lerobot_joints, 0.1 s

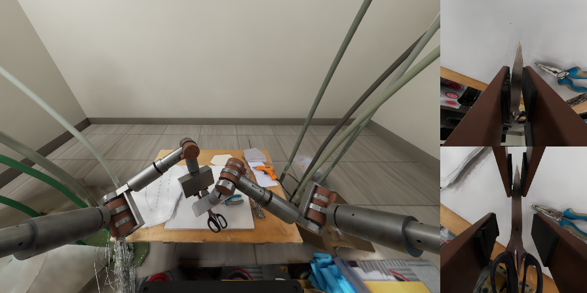R joints -45 100 42 -87 17 99 34, 511 56 98, 35 24 -90, 55 -83 -1, 37. L joints -133 -97 133 -77 -43 108 -101, 561 87 75, -22 -15 -96, 57 -82 0, 12. Torso joints 0. Base. Camera 152 2 699, 79 0 -61, 0 -100 0
{"right_j1.pos": -44.8, "right_j2.pos": 99.9, "right_j3.pos": 42.1, "right_j4.pos": -86.8, "right_j5.pos": 16.5, "right_j6.pos": 99.3, "right_j7.pos": 34.2, "right_grip.pos": 52, "left_j1.pos": -133.3, "left_j2.pos": -96.6, "left_j3.pos": 133.4, "left_j4.pos": -77.2, "left_j5.pos": -43.4, "left_j6.pos": 108.4, "left_j7.pos": -100.9, "left_grip.pos": 16, "t1.pos": 0.0, "forward.pos": 0.0, "left.pos": 0.0, "turn_left.pos": 0.0}

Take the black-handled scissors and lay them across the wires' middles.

{"right_j1.pos": -43.7, "right_j2.pos": 99.6, "right_j3.pos": 41.4, "right_j4.pos": -86.7, "right_j5.pos": 17.5, "right_j6.pos": 99.3, "right_j7.pos": 34.9, "right_grip.pos": 50, "left_j1.pos": -134.0, "left_j2.pos": -95.5, "left_j3.pos": 135.1, "left_j4.pos": -77.2, "left_j5.pos": -45.3, "left_j6.pos": 107.2, "left_j7.pos": -101.7, "left_grip.pos": 0, "t1.pos": 0.0, "forward.pos": 0.0, "left.pos": 0.0, "turn_left.pos": 0.0}
